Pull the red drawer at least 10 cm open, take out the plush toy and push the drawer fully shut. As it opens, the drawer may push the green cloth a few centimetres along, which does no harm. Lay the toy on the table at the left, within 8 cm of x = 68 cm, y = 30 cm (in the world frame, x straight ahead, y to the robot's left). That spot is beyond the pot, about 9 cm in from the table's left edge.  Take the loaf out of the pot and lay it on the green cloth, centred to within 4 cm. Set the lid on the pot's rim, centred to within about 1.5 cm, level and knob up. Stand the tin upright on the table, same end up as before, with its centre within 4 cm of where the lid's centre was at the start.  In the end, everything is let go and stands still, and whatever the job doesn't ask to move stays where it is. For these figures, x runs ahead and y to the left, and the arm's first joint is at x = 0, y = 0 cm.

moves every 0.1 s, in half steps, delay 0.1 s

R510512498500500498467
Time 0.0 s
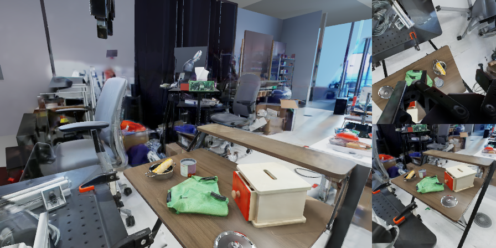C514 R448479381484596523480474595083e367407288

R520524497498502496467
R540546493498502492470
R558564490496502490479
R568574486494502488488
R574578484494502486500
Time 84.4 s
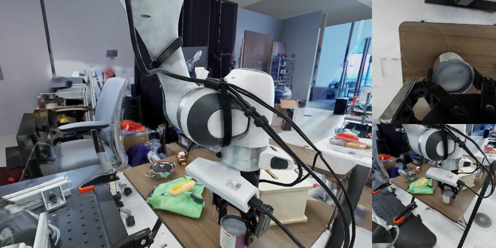C514 R527588337497600500436499577064e455438311

R508518502
R506518502
R506514502
R506510502
R506504502
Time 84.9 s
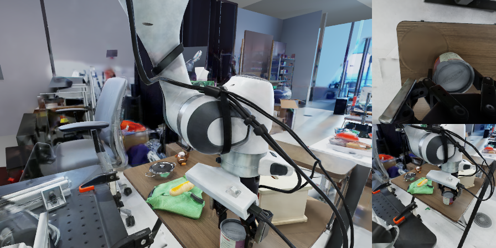C514 R527591337497600500436498577064e456440311

R508502502
R504500500
hold
hold
R496500498
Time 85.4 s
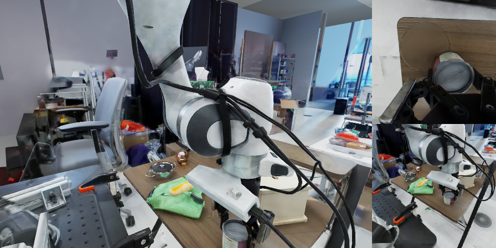C514 R529592337500600501436499577064e456440311

R494500498
R494500498
R496500498
hold
hold
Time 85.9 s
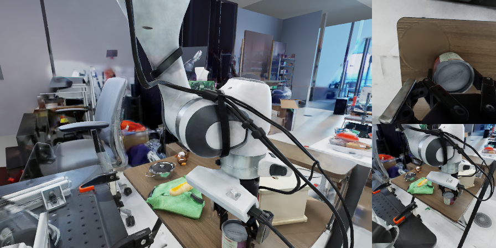C514 R528592337500600500436500577064e456440311

hold
hold
hold
hold
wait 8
R498496498500500500519
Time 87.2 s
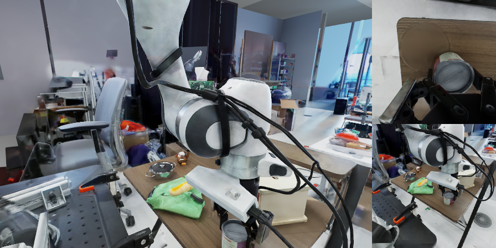C514 R528592337500600500436500577064e456440311

R498494498500500500519
R498494500500500500519
R500492500500500500513
R500478500
R498466500
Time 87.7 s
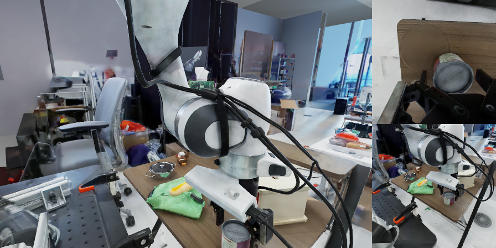C514 R528592337500600500436500577084e456439311

R494430500
R488400498
R488386500
R486384502
R490410504
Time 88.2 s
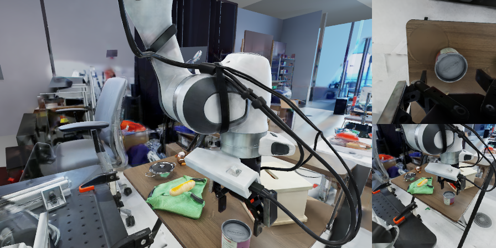C514 R529579336502600499436502577084e451433311

R494436506502502506500
R492466506504502506500
R492486508504502506500
R492496508506502508500
R492498510506502508500
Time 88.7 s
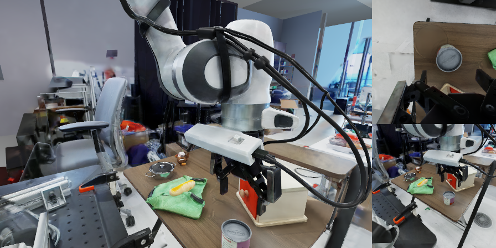C514 R529569336503600498436504576084e445426310

R494498510506502506500
R496498510504500506500
R498496508504500504500
R500496506
R504496504
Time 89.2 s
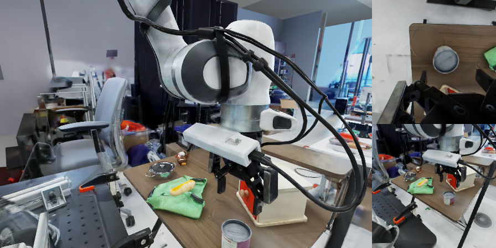C514 R528570337500600500437501578084e445426309

R506496500
R506498500
hold
hold
hold
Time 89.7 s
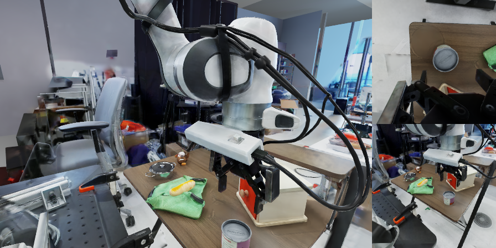C514 R528569337500600500436500577084e445426309

hold
hold
hold
hold
hold
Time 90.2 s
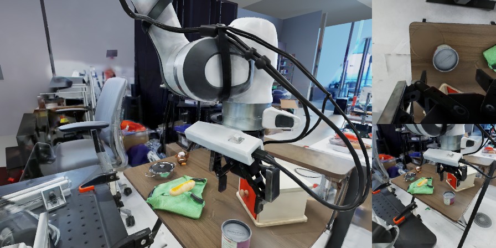C514 R528569337500600500436500577084e445426309

hold
hold
hold
hold
hold
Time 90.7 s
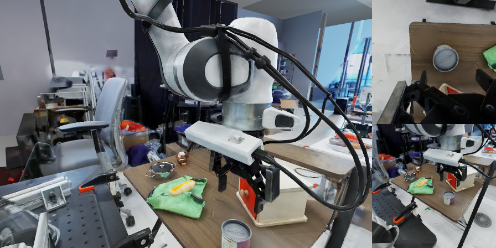C514 R528569337500600500436500577084e445426309

done
